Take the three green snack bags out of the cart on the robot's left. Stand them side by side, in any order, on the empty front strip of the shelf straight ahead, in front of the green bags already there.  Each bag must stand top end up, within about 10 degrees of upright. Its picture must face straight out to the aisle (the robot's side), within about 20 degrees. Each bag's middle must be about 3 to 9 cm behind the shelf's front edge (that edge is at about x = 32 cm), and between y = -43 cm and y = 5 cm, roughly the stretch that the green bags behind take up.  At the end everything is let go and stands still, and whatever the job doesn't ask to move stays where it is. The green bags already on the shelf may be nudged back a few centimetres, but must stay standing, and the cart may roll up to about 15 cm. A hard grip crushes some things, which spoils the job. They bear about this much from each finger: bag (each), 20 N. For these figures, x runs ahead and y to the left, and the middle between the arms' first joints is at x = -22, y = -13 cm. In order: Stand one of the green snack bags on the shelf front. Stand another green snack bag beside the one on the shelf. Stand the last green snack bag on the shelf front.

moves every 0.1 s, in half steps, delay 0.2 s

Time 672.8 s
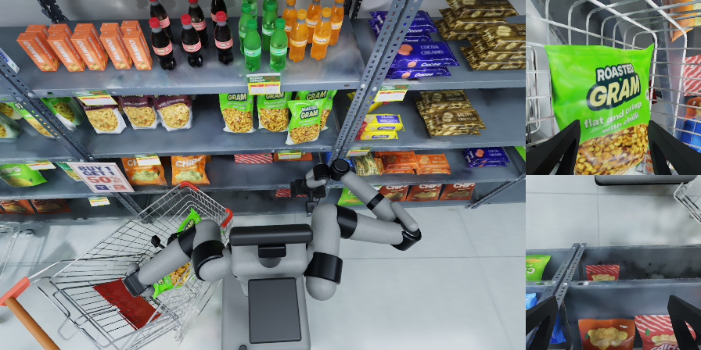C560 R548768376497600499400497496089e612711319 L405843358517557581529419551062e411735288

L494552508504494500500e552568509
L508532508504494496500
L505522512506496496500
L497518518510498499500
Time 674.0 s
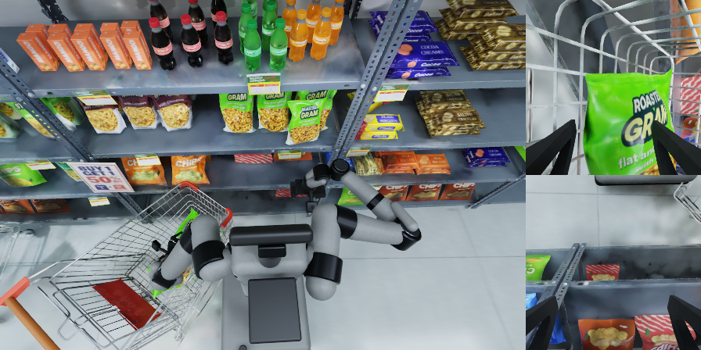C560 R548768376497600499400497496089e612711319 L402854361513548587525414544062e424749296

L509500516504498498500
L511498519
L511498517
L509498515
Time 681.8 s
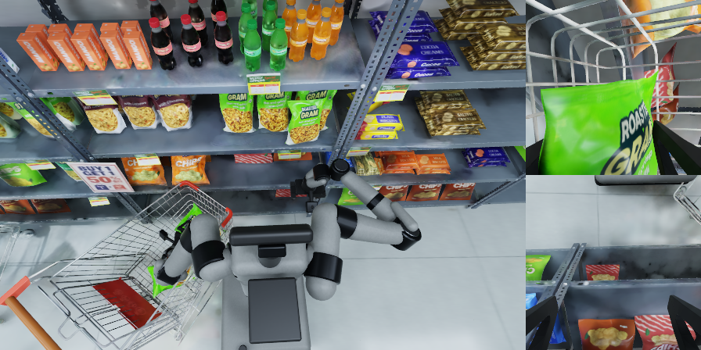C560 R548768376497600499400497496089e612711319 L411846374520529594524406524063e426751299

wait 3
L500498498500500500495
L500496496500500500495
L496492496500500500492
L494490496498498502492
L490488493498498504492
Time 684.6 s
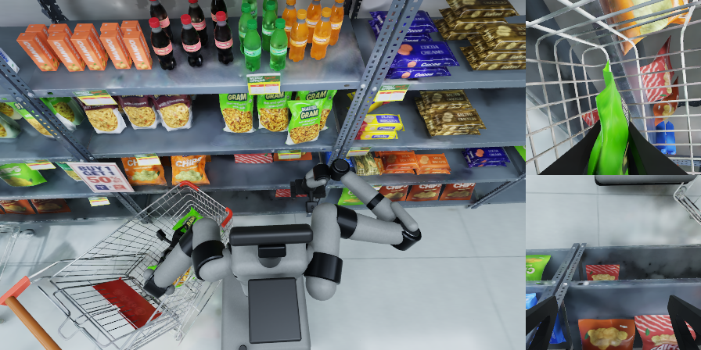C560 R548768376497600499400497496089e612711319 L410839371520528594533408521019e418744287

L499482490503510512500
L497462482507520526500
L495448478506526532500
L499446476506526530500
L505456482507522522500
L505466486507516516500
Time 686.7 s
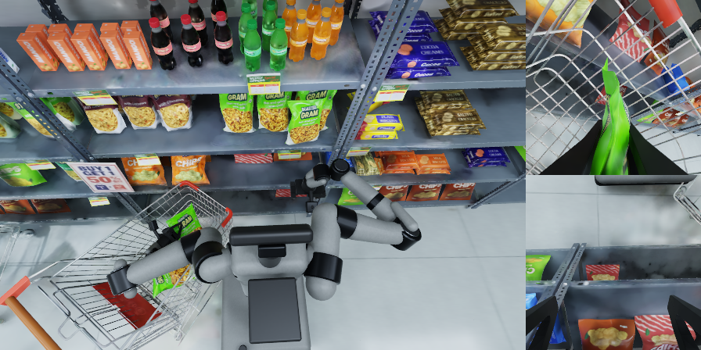C560 R548768376497600499400497496089e612711319 L410814364544526586569429486019e403720286

hold
L506454506506512494500
L513410513513524491500
L515388521516532495500
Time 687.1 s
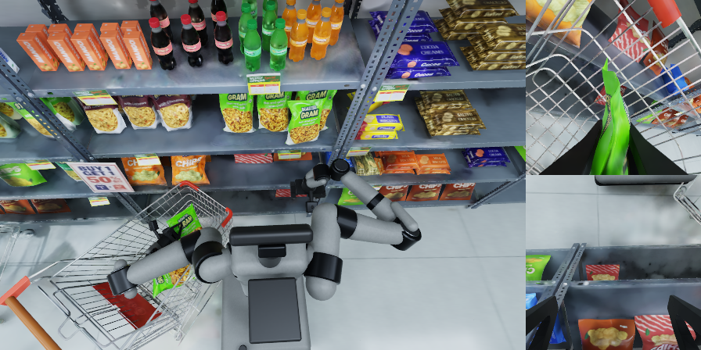C560 R548768376497600499400497496089e612711319 L412812364547523585566427483019e402717289

L515388527518530497500
L523392527518530495500
L527396527520530495500
L530396534522528497500
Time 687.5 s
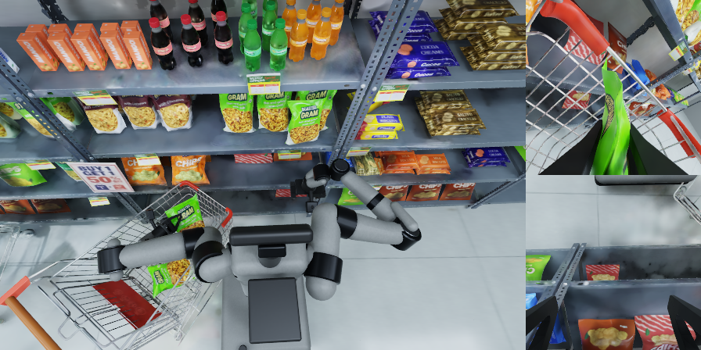C560 R548768376497600499400497496089e612711319 L416789368566509575555427460019e399703298

L534398536524526497500
L540400536526526497500
L544404536526526497500
L550408537526524499500e500478498
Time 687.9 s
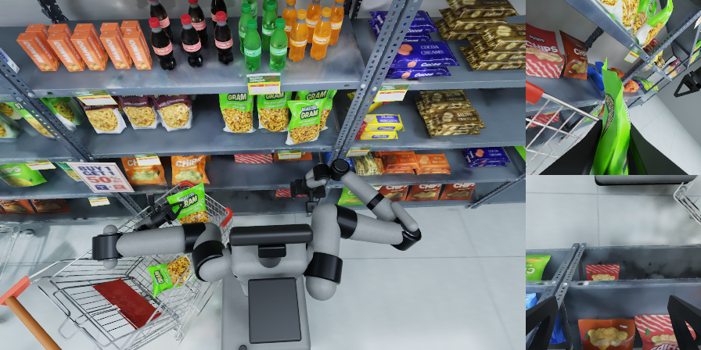C560 R548768376497600499400497496089e612711319 L424769375579495561543434439019e399693303

L554408541528524499500e500484496
L558408547530520498500
L562414541528518497500
L566420539526516499500
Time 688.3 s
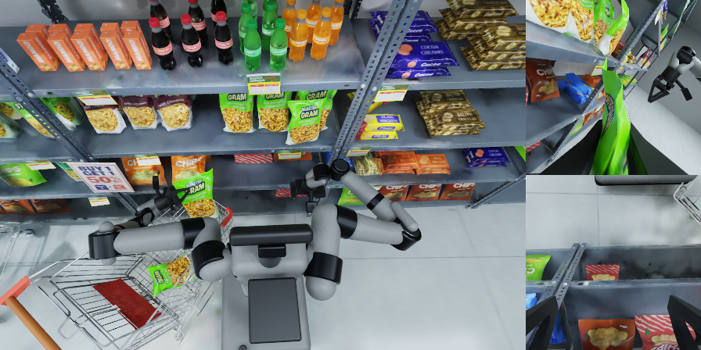C560 R548768376497600499400497496089e612711319 L434750383588484545531448421019e399690304

L568424542526514501500
L570426544526512501500
L572428542524512501500
L574432540522510501500
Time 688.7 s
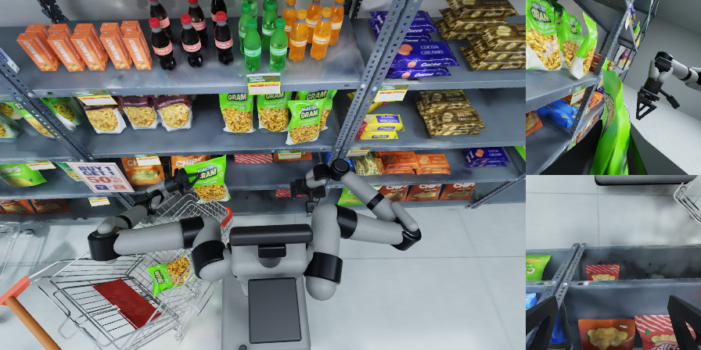C560 R548768376497600499400497496089e612711319 L449735391593478530520464409019e399694303

L576434542522508499500
L578432544524506497500
L580424546526504497500e526562541
L570430544522502501500e521530549
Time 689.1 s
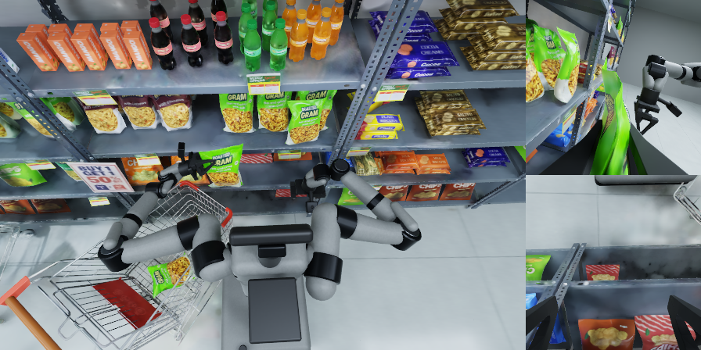C560 R548768376497600499400497496089e612711319 L465724398595476518513478403019e401709304

L560442539516502503500
L554454535514502501500
L558462535514504501500
L558464539514504501500
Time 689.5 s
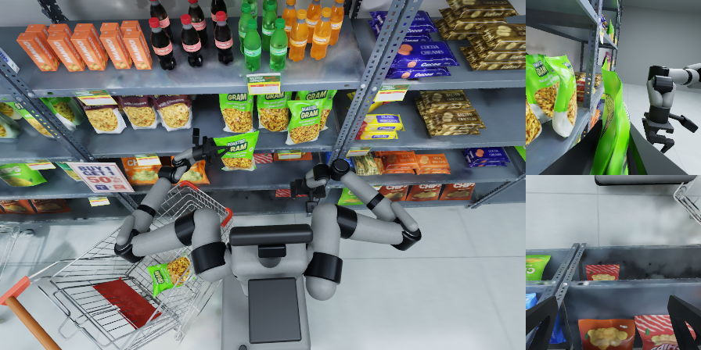C560 R548768376497600499400497496089e612711319 L478712405596475512510491401019e406718312

L560460539514504501500
L558468543516506501500
L554478547516506499500
L548482539514508499500
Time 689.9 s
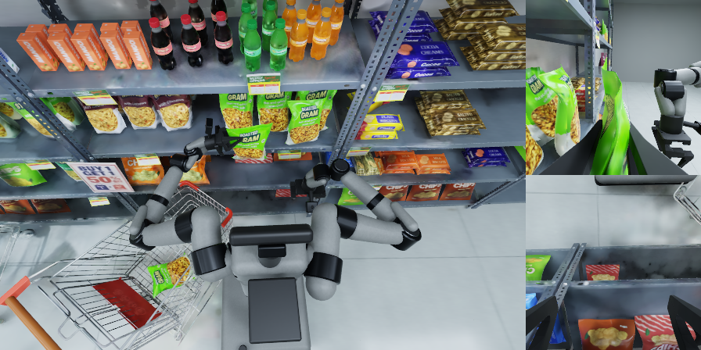C560 R548768376497600499400497496089e612711319 L489708413597477506507501400019e413722323

L541484528510508499500
L529486524508504498500
L521494521
L519500519
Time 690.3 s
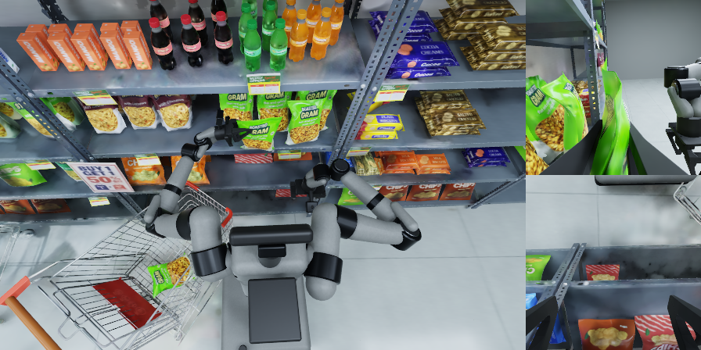C560 R548768376497600499400497496089e612711319 L496706420597476501503507400019e421725332

L517500515
L513496511
L512494509
L512496509
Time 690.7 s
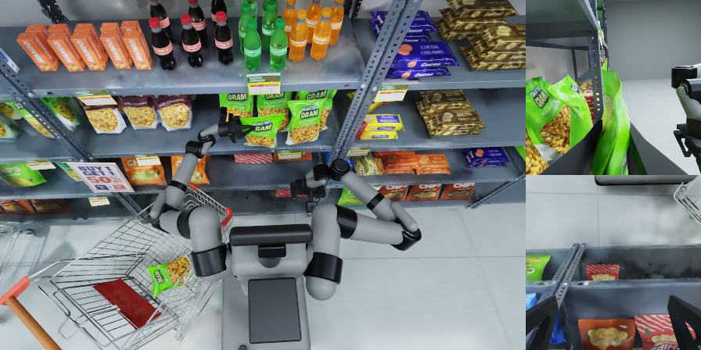C560 R548768376497600499400497496089e612711319 L499708424597476501503507400019e424725336

L510498507
L510498507
L510498507
L510496505
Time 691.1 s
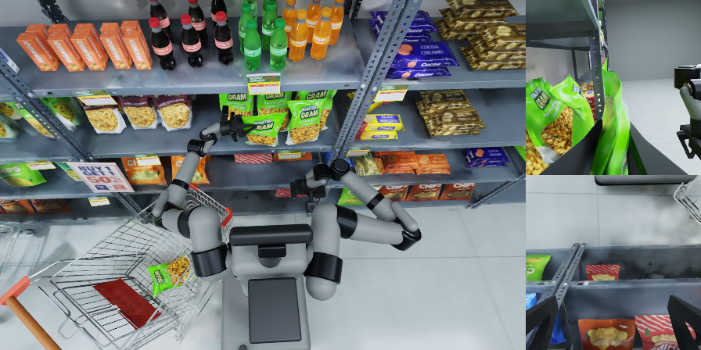C560 R548768376497600499400497496089e612711319 L500708425597476501503507400019e426725337

L508494502
L506494500
L504494498
L504496498
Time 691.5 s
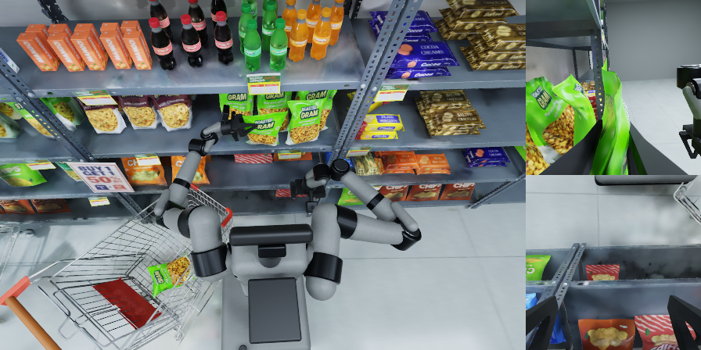C560 R548768376497600499400497496089e612711319 L500708426597476501503507400019e427725338

L504496498
L504496500
L502496500
hold
hold
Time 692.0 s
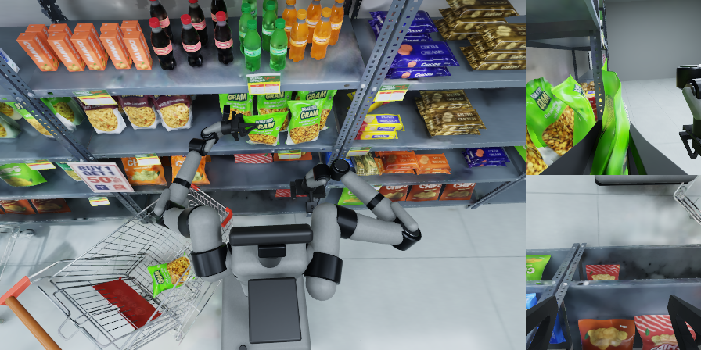C560 R548768376497600499400497496089e612711319 L501708426597476500502508400019e427725339

hold
L513506527498502502500
L521512549494504504500
L520504537496504502500
L515502529
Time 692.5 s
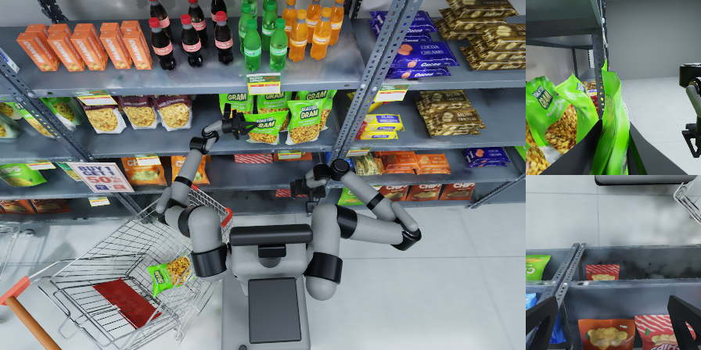C560 R548768376497600499400497496089e612711319 L502710431598478501502506400019e430724342

L504510534498502502500
L502512536
L499500528
L499496522
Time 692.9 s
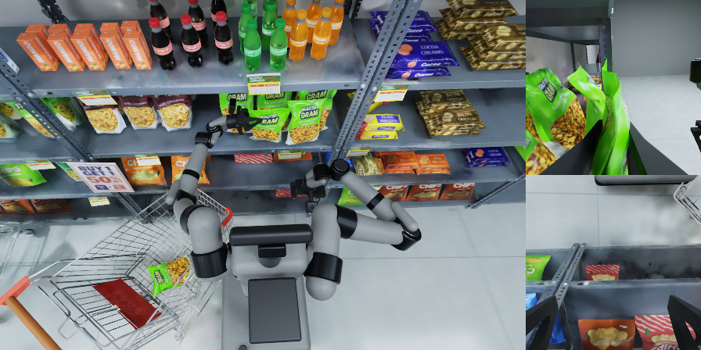C560 R548768376497600499400497496089e612711319 L505713437598480499500503400019e437721348

L497502518
L495504514
L495504512
L495502510
